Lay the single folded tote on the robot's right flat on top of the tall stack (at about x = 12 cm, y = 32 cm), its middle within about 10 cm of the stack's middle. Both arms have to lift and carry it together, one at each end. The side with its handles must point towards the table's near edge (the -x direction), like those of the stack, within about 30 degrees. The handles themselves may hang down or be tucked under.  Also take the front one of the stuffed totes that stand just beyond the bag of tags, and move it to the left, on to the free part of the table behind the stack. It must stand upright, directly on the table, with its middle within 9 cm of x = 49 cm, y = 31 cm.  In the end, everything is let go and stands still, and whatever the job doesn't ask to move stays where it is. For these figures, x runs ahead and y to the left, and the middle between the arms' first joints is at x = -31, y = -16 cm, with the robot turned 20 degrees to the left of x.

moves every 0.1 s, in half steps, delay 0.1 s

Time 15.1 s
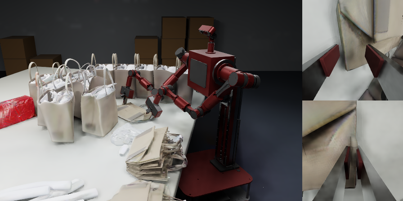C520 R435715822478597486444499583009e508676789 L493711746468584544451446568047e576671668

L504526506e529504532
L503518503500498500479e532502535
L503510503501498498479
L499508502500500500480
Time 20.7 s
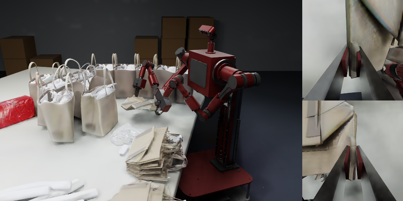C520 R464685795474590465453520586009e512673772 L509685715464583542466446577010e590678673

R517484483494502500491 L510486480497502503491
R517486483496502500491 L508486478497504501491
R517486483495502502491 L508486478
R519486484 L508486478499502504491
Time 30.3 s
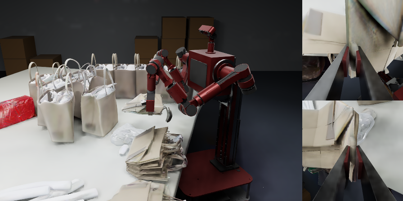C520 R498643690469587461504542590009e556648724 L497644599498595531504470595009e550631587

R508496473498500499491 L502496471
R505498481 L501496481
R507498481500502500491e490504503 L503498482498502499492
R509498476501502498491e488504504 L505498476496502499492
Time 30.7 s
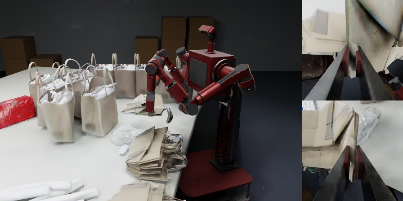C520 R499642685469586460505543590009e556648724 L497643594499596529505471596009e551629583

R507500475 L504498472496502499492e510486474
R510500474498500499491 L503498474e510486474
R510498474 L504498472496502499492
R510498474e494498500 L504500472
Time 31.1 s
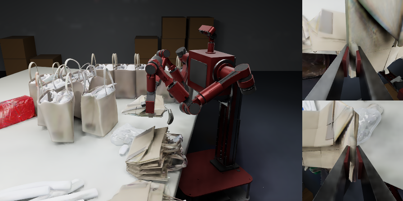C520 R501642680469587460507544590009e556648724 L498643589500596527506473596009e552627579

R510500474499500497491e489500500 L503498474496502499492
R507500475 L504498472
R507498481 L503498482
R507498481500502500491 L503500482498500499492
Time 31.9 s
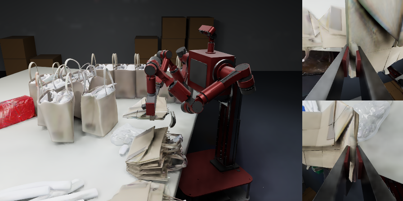C520 R504642670471586459509545589009e556646723 L500643579503597524507476597009e554623573

R510500474 L503500474496502499492
R510498474498500499491 L505500474
R510500474e492498499 L506500472496502499492
R507500481e484502503 L503500480
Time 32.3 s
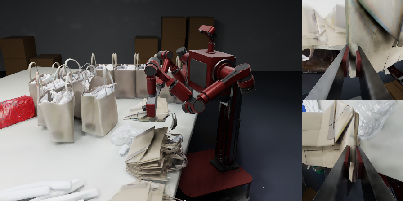C520 R507642664471586459511546588009e557645722 L501643573504598521508479597009e556621571

R504504482500500500491 L503504482
R508508478 L504506478496500499492
R510508474499502497491 L505508474
R510508474 L505508474496502499492
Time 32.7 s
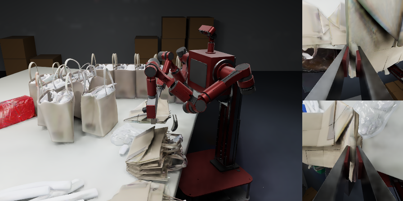C520 R508643659471586459512546588009e556645722 L501644569505598519509480598009e557620568

R509508476e493500502 L506508472496502499492
R509510476499500497491e489502502 L505508474496502499492
R507510475 L503508474494502498492
R507508475498502499491 L503508474
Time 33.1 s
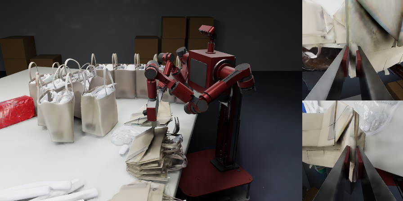C520 R510645654473587458514547587009e557645722 L502646563506598516510483598009e559619566

R506504485 L504504484
R504512491 L502512490499500497492
R502522490501498498491e492510505 L502520490
R504526489e489512507 L502524488497500497492
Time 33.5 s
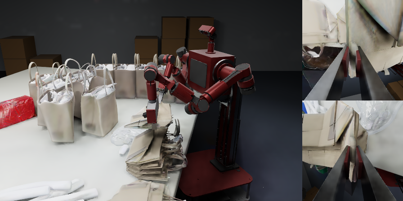C520 R511647650473586457515547587009e557645722 L503648560508599515511484598009e559619565

R502526488501500498491 L500524487
R502526488500500496491 L500524487499500497492
R502526488 L502524488499502497492e498514506
R502526488 L502524488497500497492e497514507
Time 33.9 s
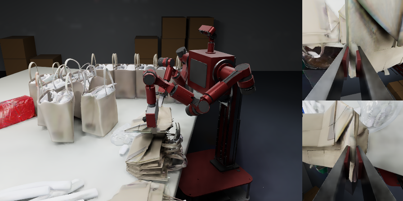C520 R511652648474587457516547587009e557647723 L503652557509599513511486598009e560620564

R504526489501500498491 L500524489
R502516494e490508505 L500514494
R501516498501498498491e486512508 L499514497
R498524499 L499522497499500497492
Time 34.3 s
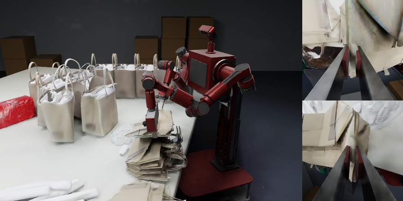C520 R512657646476587457517547587009e557649724 L503657556511599513511486598009e560623565

R498530499499498497491 L499528497
R500530500 L499526497496500499492
R500528500 L501526498
R499528497501500498491 L500526500499500497492
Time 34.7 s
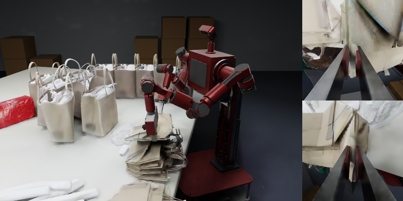C520 R512663646477587457517547587009e557653726 L503662555512599511510488599009e561625565

R499530497e490514509 L498528499
R500530500501500498491e489516511 L498528499499500497492
R497520501 L499518497
R498518499501500498492 L498518499
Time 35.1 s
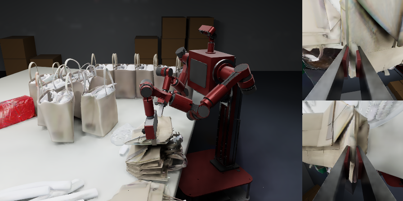C520 R511668645478588457518547586009e556656728 L503667555513599510510488599009e561627566

R499524497 L498522499499500497492
R500530500499498497491 L500526500
R500530500 L500526500499500497492e498516512
R498530499 L499528497e498516512
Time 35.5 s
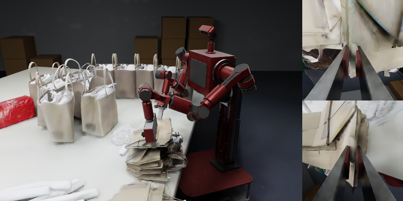C520 R511674645480588457519547586009e557658729 L502672554515598509510489599009e561629567

R498528499501500498492 L497528501498500499492
R498528499 L499528502
R499528497501498498491 L497526501499500497492
R499520497 L497518501
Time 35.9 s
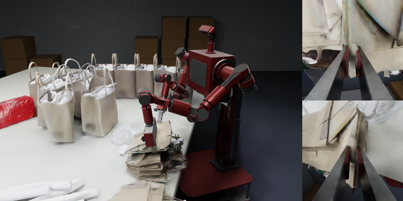C520 R511679645481588457520546586009e558660731 L502677553516598508509491599009e561632568

R498508499500498500533 L499506502500502500533
R501500498500498500533 L499502504500502500533
R500500500500500500515 L499502502500500500515
hold
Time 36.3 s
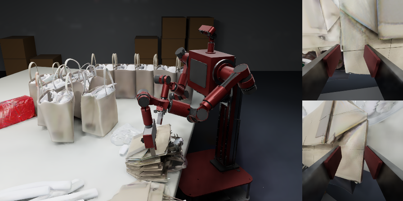C520 R511681645482588457519546587041e558661732 L502679554517598508510491599042e561632569

hold
hold
R500492504499500502514 L499488497497498501521
R499482508499500504514 L500476496494498504521
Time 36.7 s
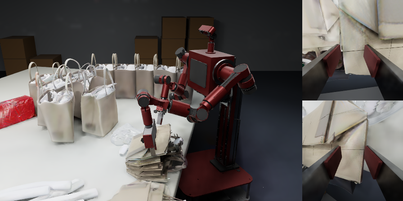C520 R511681645482588457519546587047e558661732 L502679554516598507510491599050e561632569

R498478510 L500472496493498506505
R496478509500500504500 L500472496493496506500
R496480509 L500472496493496506500
R498480510500500504500 L500474496493496506500
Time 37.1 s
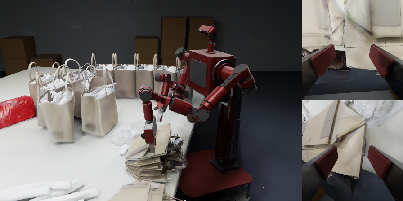C520 R510677647480588457518547586055e558661731 L501673554512599503508496600063e561633568

R498480510500500506500 L500474494492496505500
R497478507 L500472494492498505500
R498484506 L500480496
R499484508500500504518 L501482498497498503522
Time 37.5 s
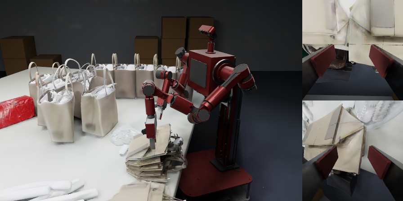C520 R510673649477587457517547587055e557660731 L501668553508600498506501600063e562633567

R498482512500500506518 L500476500493496506522
R499480515e488504504 L500472500493496506505
R499480515500500504500e489502502 L500472500493496506500
R497478514 L501472498493496506500
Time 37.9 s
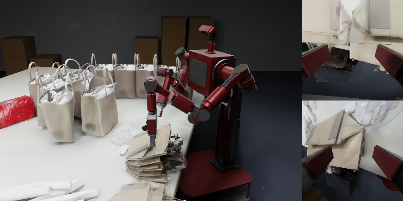C520 R510669651474586457515548586073e556660731 L501663553504600494504506600085e562633567

R497478514500500504500 L501472498493498506500
R497478514500500506500 L501472498492498505500
R499480515 L500472500492496505500e492498510
R498486510 L498482499e492500510
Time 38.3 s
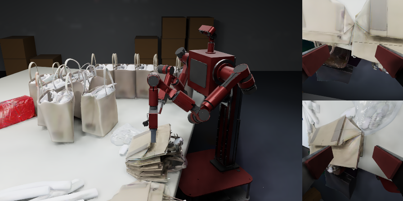C520 R509665654471586457514548587073e555660731 L501657552500599489501511599085e562632567

R498486510499500504519 L497482501497498503507
R499482515500500504519 L500474500494498504507
R498480516500500504500 L500470500493496506500
R498478516 L500472500493496506500
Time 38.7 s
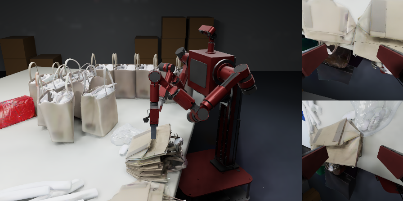C520 R509661657470585457512549586092e555660731 L501652552497599485499515599092e561631568

R498478516500500504500 L500472500493498506500
R498478516500500506500 L501472498493498506500
R498478516 L501472498493496506500
R498480516500500504500 L500472500493496506500
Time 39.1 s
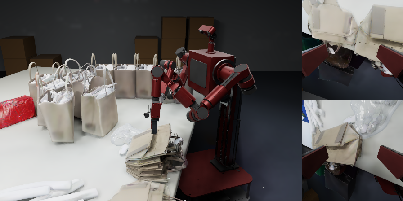C520 R509656660467584456510549586092e554659731 L501646552493598480496520598092e561630568

R498486510 L500482500494498504500
R499494504 L500494500
hold
hold
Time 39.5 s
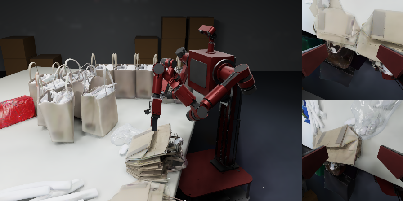C520 R509654662465583457510549587092e552659731 L501643552491597477494523597092e560629568

hold
R489506513e495508507
R461518547501500498500e477522521
R429532593502502494500e455538541
R404544637502504494500e438552562
R396548675503502499500e431562583
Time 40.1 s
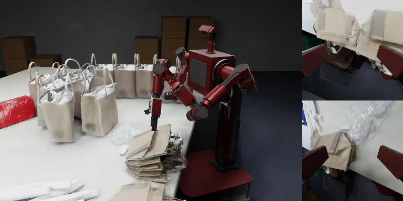C520 R498658676466584458510548587092e546665738 L501643552491597477494523597092e560629568

R399548706507502505500e428566601
R413542721509504510500e431564615
R434534721511504515500e439558622
R456524708515502518500e450548622
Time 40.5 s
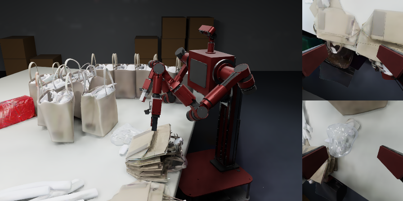C520 R479667719462584462508544589092e532677758 L501643552491597477494523597092e560629568

R476514679515502516500e461536609
R490508635514502514500e473524584
R496504580510500508500e485514552
R500502530e495504519
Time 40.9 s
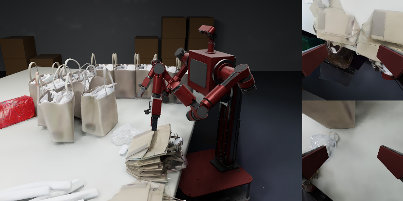C520 R474670753452583471505535594092e524685778 L501643552491597477494523597092e560629568

R500500506
hold
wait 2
L493502502500502500500e497500503
L472510511497508503500e493506512
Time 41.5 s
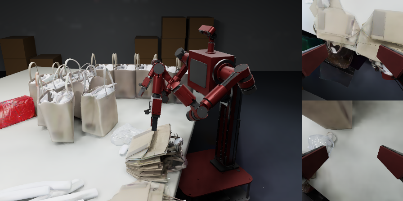C520 R474670755452583472504534594092e524685780 L501643552491597477494523597092e560630568

L445520526491518507500e486516525
L419528540485526511500e482526538
L398532556480534514500e477532549
L381534577475542516500e475538561
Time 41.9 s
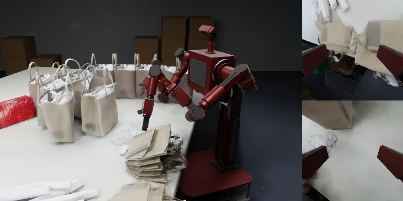C520 R474670755452583472504534594092e524685780 L487647558481594470507531595092e557633574

L369530598471550521500e476544570
L363520622467556524500e479546580
L362508647462560526500e480546588
L366492676459564530500e482544594
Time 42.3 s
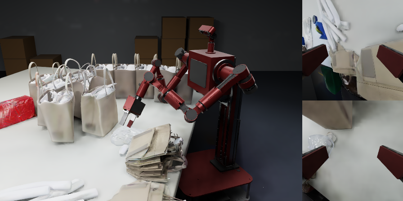C520 R474670755452583472504534594092e524685780 L459652580453580463533556576092e552642589

L379474703458568531500e487542598
L399456725455570534500e492538602
L423440740454566536500e496534601
L449426750457564540500e500528598
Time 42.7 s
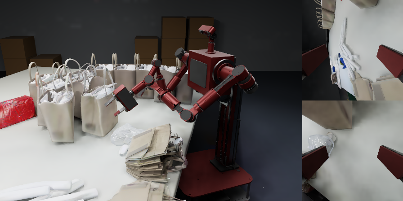C520 R474670755452583472504534594092e524685780 L435644624419552473544584531092e550650610

L475414749459560542500e504524593
L502412735461554541500e506518586
L524412716466546539500e507512577
L535418686471538536500e509508567
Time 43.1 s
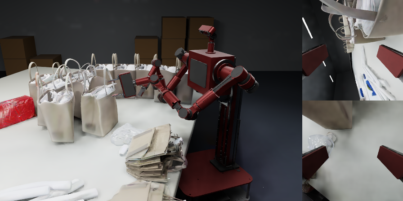C520 R474670755452583472504534594092e524685780 L431626674402520501520597488092e551655628

L539430651476530530500e508506554
L534450609483522522500e507502539
L521470563491514514500e504502523
L509490522496504505500e502502507
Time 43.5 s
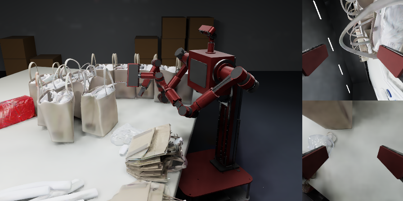C520 R474670755452583472504534594092e524685780 L438612703402502520496596472092e552656638

L500498504
hold
hold
hold
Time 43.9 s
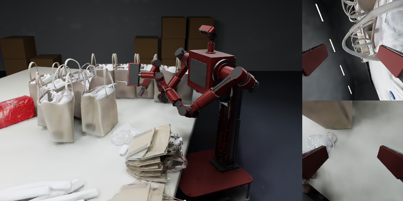C520 R474670755452583472504534594092e524685780 L438612705402501520495595471092e552656640

hold
L489500502
L477502504
L474500505e509502538
L474498507e512504547
L474500507
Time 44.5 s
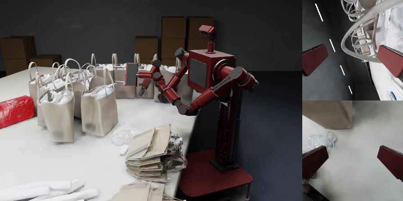C520 R474670755452583472504534594092e524685780 L434612705402501520495595470092e552655643

L474502505
L474500505
L474498507e500488528
L473498505500498500500e501488532
